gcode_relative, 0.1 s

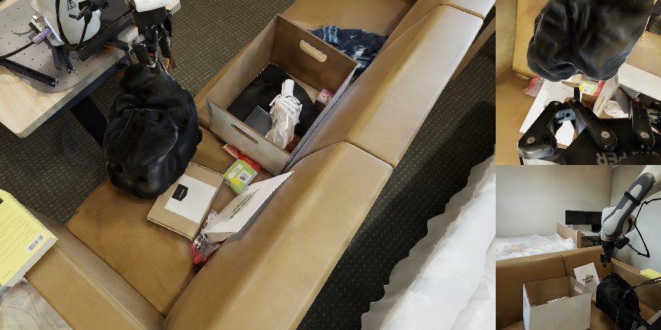R 429 -34 468, 7 -11 -99, -32 94 -13, 57. Camera 920 -367 1029, -26 37 -89, 81 58 0

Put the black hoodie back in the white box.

G91 G1 X-6.8 Y-8.6 Z0.1 A-0.1 B-0.5 C2.3 S58.1
